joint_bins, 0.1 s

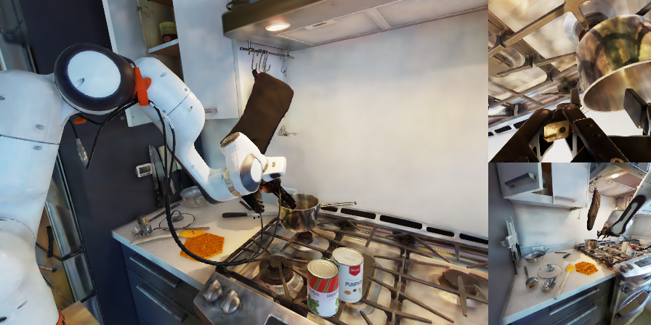R joints -14 23 -5 -120 -33 184 48, 704 -173 197, 61 -19 -77, 46 87 15, 49. Camera -4 -560 562, 75 61 -25, 61 -78 -8

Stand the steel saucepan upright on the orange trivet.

128 130 128 132 129 126 128 142
